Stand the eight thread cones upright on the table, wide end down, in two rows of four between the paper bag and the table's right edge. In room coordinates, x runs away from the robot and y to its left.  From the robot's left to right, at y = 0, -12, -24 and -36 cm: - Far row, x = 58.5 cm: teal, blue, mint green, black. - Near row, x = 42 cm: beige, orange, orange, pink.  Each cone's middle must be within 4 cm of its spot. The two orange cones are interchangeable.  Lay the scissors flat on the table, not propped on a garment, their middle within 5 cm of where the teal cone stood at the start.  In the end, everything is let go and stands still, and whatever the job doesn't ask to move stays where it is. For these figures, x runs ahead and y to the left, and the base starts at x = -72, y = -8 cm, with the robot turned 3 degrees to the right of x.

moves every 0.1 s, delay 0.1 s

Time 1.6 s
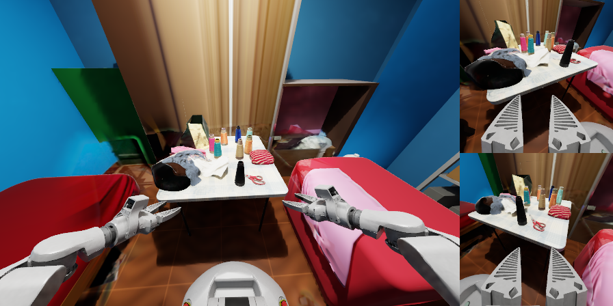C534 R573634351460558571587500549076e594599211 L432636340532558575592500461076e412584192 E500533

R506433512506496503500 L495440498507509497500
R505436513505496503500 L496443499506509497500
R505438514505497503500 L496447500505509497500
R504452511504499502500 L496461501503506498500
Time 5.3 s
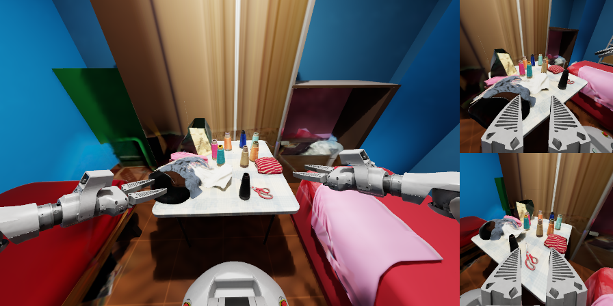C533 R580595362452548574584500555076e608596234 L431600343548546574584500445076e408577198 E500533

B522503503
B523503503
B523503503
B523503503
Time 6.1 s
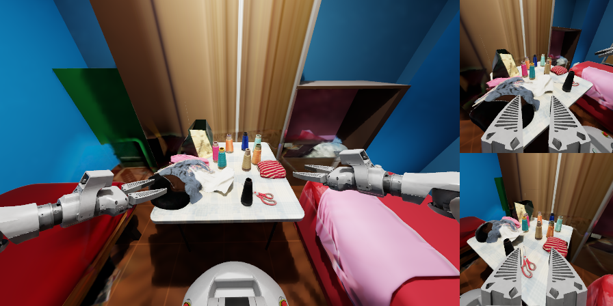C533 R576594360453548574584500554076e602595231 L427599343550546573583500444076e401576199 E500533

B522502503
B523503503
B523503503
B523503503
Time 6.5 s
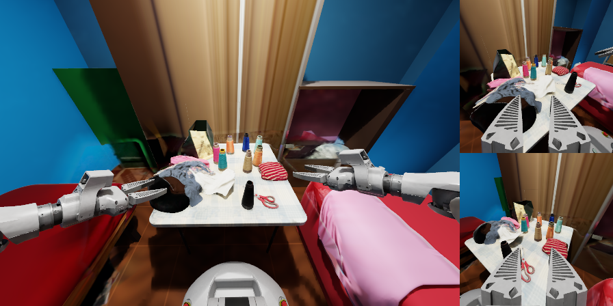C534 R578595360452548574584500555076e606596232 L430600342549546574584500445076e406577197 E500533

B523503503
B522503503
B522503503
B522503503
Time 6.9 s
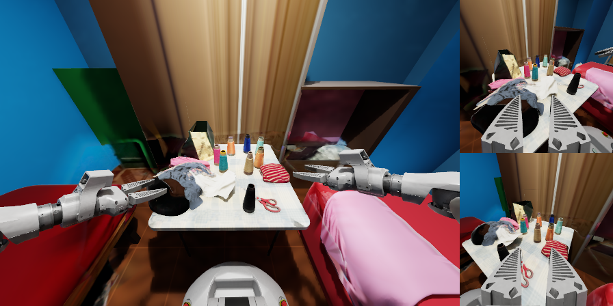C534 R576597359453548574584500554076e603598230 L427602342549546574583500444076e402578198 E500533

B522502503
B523502503
B523502503
B523503503
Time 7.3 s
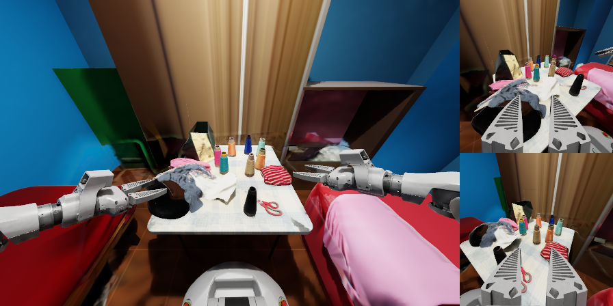C533 R579594359453548574584500554076e606595231 L431599343549546573583500444076e405575198 E500533

B523503503
B522503504
B522503503
B522503503
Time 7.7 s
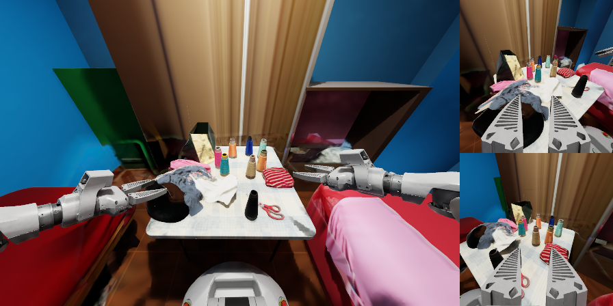C534 R577597357453548575585500553076e602598228 L428602341550546573583500444076e401578197 E500533

B522503503
B523502503
B523502503
B523502503
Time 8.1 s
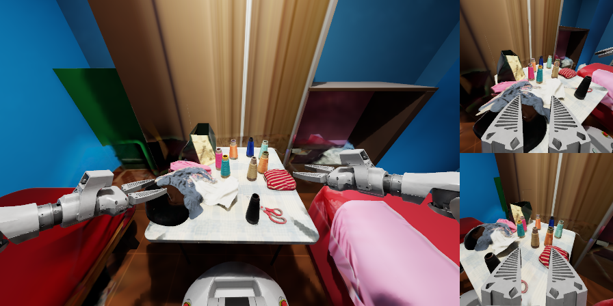C534 R577596358452548574584500554076e604597229 L428601340549546574583500445076e403577196 E500533

B523503503
B523503503
B522503503
B522503503
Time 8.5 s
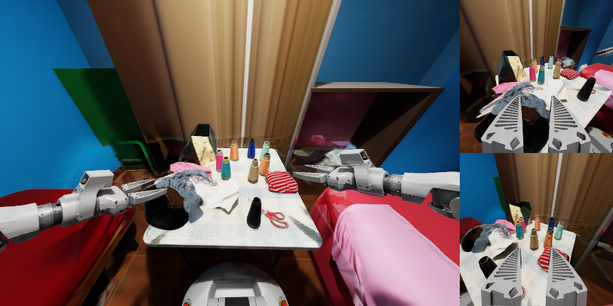C533 R577594361453548575585500553076e602595232 L428599345550546573583500444076e401576201 E500533

B522502504
B523502503
B523502503
B523503503
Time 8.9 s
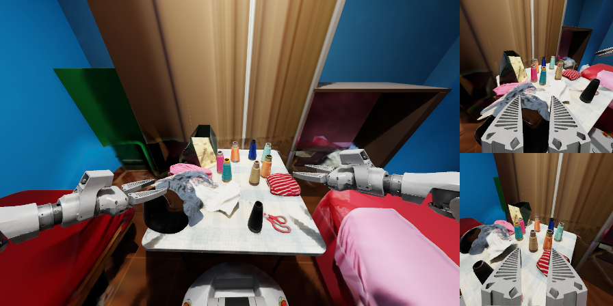C534 R577598357453548574584500554076e604599229 L429603340549546574583500444076e403579196 E500533

B523503503
B523503503
B522503503
B522503503
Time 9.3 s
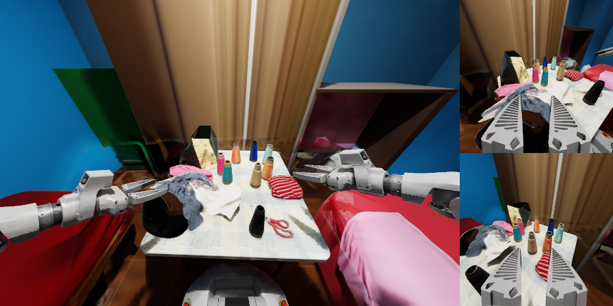C534 R579592355453548574585500553076e605593226 L430597338550546573583500444076e404573194 E500533

B522503503
B522502503
B523502504
B523502503
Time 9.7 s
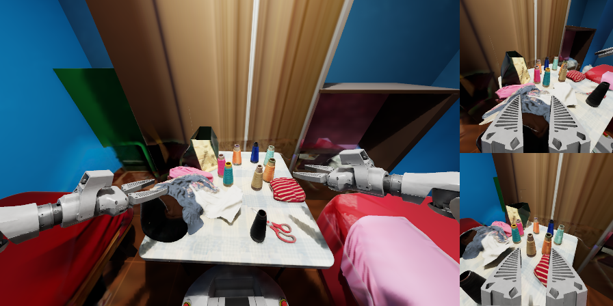C535 R579599355453548574584500554076e606600226 L430604338549546574583500444076e405581193 E500533

B523502503
B523503503
B523503503
B523503503
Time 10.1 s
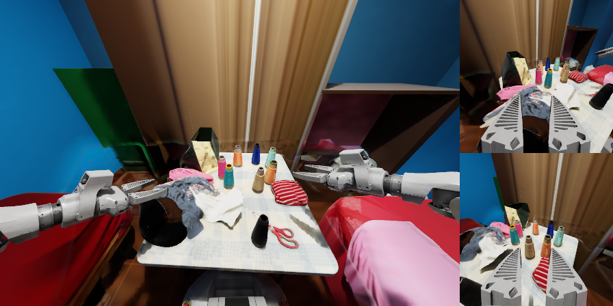C533 R578595361453548574585500553076e604596233 L429600345550546573583500444076e403577201 E500533

B523503503
B522503503
B522502504
B522502504
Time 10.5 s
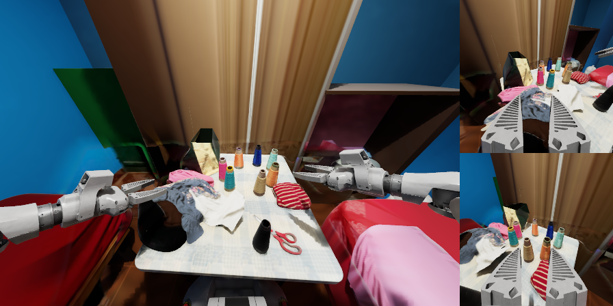C534 R576596359452548574584500554076e604597230 L428601341549546574583500445076e403578196 E500533

B522502503
B523502503
B523503503
B523503503
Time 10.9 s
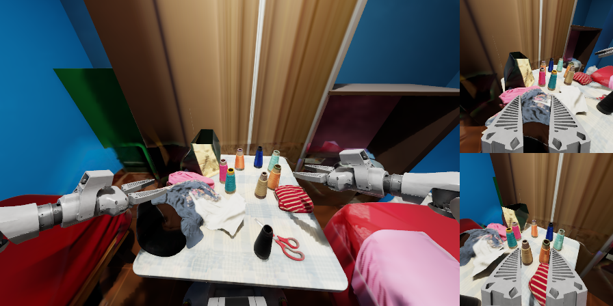C534 R578600363452548574584500555076e606601234 L430605344548546574584500445076e406581199 E500533

B523503503
B523503503
B523502503
B523502503
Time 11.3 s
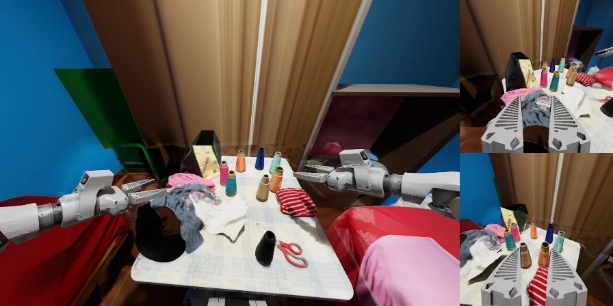C534 R578594360452548574584500554076e606595232 L430600343549546574583500445076e405576198 E500533

B522502503
B522503503
B517503502
B513502501
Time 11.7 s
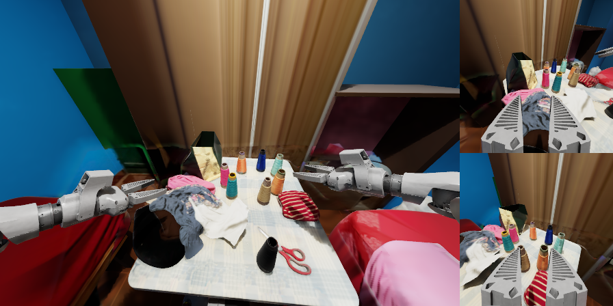C534 R577600362452548574584500554076e604601233 L429605344549546574583500445076e404581200 E500533

B508502501
B505502501
hold
hold
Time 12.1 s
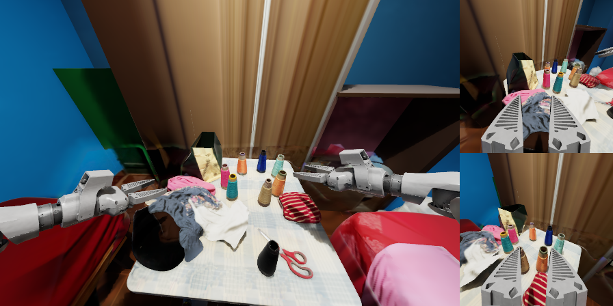C533 R577596357454548575585500553076e602597227 L428601342550546573582500443076e401577198 E500533

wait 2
R496501491500499500500
R491503481500497500500
R482508462500494499500
R476513448499491499500
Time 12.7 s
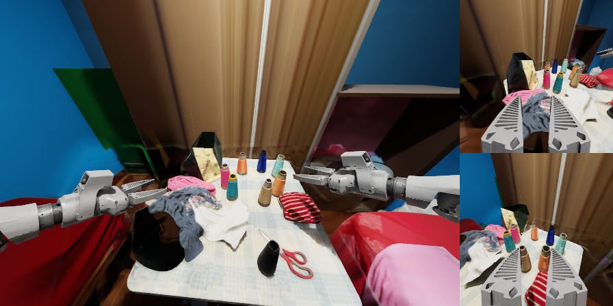C533 R575596352452547574584500555076e600596222 L428601342550546573582500443076e401577198 E500533

R472517438498490499500
R472518435498490499500
R471517433498490499500
R472517433498490499500e476462431
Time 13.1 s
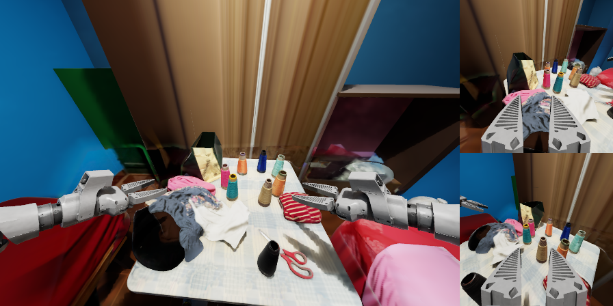C533 R564600329442548566575499566076e593591201 L428601342550546573582500443076e401577198 E500533

R473517434498490499500e476452433
R472517432497490499500
R472515434498490499500
R472514438498490499500e472445456
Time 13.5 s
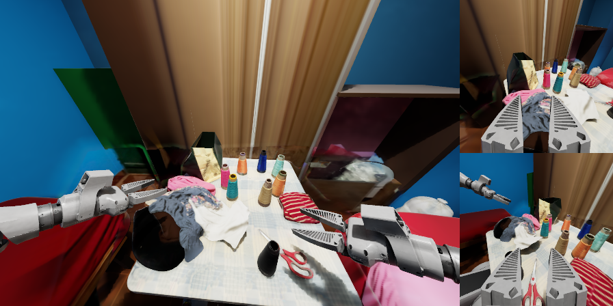C533 R553606303434550556564499576076e583576178 L428601342550546573582500443076e401577198 E500533

R480511454498493500500e487447467
R486509465498495500500
R494505482
R498503492e499487494
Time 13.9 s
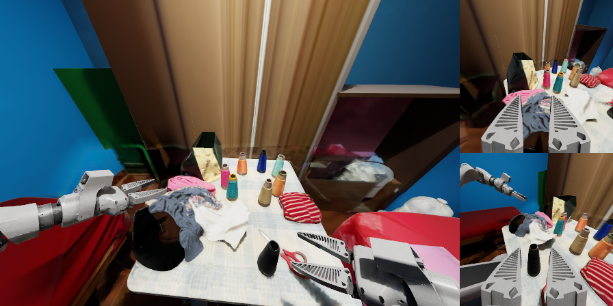C533 R546609287430551549557499582076e576561167 L428601342550546573582500443076e401577198 E500533

R499502497e502491497
R498500499
R498499500
hold
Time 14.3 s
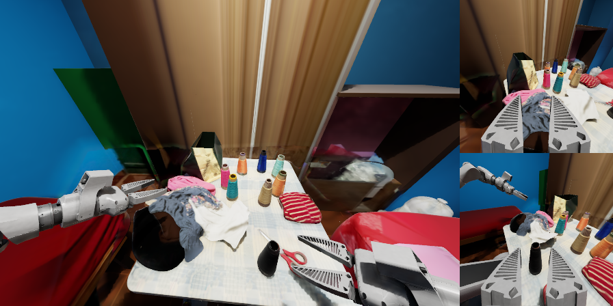C533 R546610286430552549557500582076e576558166 L428601342550546573582500443076e401577198 E500533

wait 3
R495505503
R491510506
R484521512e515498503
R478528517e519503506
R475533515
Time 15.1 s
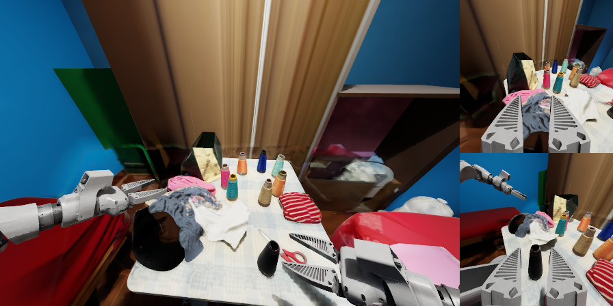C533 R540615290429551549557500582076e579559167 L428601342550546573582500443076e401577198 E500533

R476532518
R483524516501500499494
R489516512501500498494
R496509507500500498488
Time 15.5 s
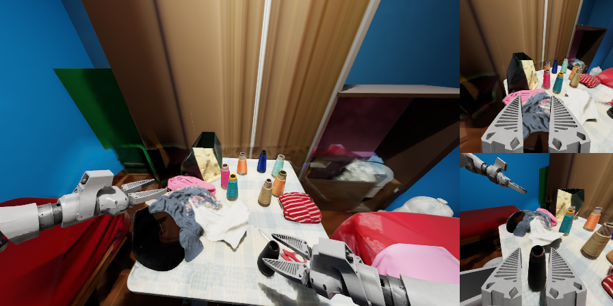C533 R531626295429551549557501582072e583564170 L428601342550546573582500443076e401577198 E500533

R500503504500500499488
R501500502501500500488
R501500502501500500488
R501501502501500499488
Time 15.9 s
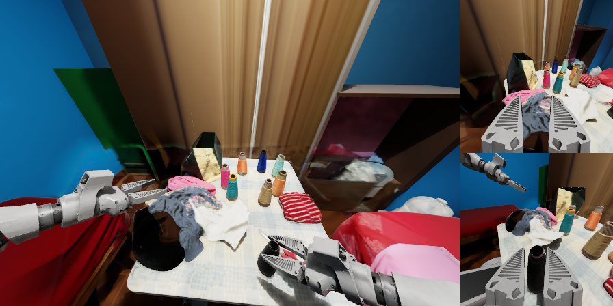C533 R530627296429551549557500582053e583566171 L428601342550546573582500443076e401577198 E500533

R501500501500500499488
R501501501500500499488
R502501501500500500494
R502501501500500500494
